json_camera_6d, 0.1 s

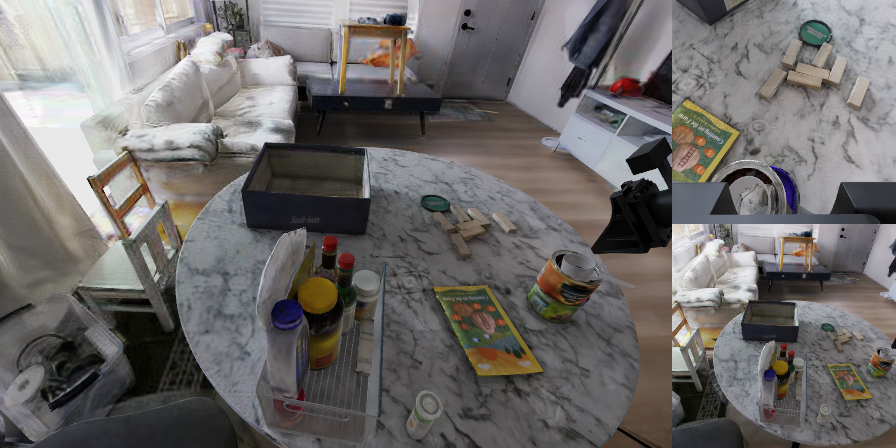R 473 40 545, -43 24 87, 78 -38 49, 25. Camera 516, 6 -78 -63
{"arm": {"position": [0.473, 0.040, 0.545], "rotation": [-0.449, -0.893, 0.020, 0.782, -0.382, 0.492], "gripper": 0.025}}

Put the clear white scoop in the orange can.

{"arm": {"position": [0.472, 0.040, 0.543], "rotation": [-0.522, -0.851, -0.062, 0.666, -0.452, 0.594], "gripper": 0.025}}
